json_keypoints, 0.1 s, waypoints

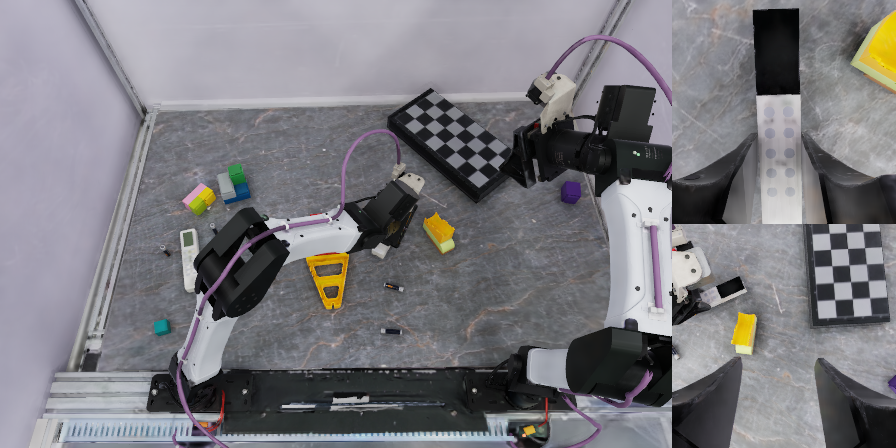R 337 -278 299, 67 48 -56, 58 -81 -1, 55. L 344 -80 42, 60 -33 -73, -51 -86 -3, 29. Camera -164 13 955, 49 3 -87, 0 -100 -3
{"right": {"points": [256.8, -335.7, 366.7, 315.2, -247.2, 299.4, 358.9, -308.0, 299.0]}, "left": {"points": [272.6, -40.2, 129.8, 331.4, -101.1, 41.3, 356.6, -59.1, 42.7]}}

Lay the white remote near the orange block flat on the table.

{"right": {"points": [257.5, -335.3, 366.2, 314.7, -245.9, 298.8, 358.3, -306.9, 296.6]}, "left": {"points": [273.1, -32.1, 114.7, 335.1, -83.2, 24.3, 350.2, -57.1, 25.0]}}
